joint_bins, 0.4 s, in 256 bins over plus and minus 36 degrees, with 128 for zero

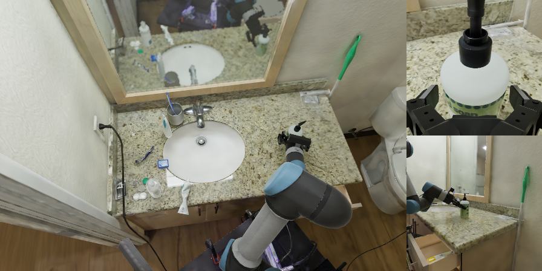R joints -254 -57 125 -216 -75 -9, 555 367 77, 72 48 -50, 55 -83 0, 85. Camera -154 208 1213, 29 35 -89, 77 -64 0

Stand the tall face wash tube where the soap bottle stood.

125 115 138 131 130 127 255
